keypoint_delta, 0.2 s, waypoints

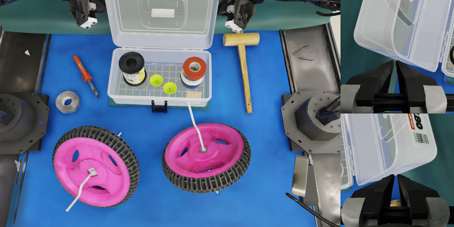R 139 623 563, -62 72 32, 24 -21 95, 4. L -197 624 578, 62 72 31, 19 24 -95, 2. Camera 805, -1 93 35, 100 1 0

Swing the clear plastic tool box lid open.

R501508509497499496500497504 L502508508503499497501497505
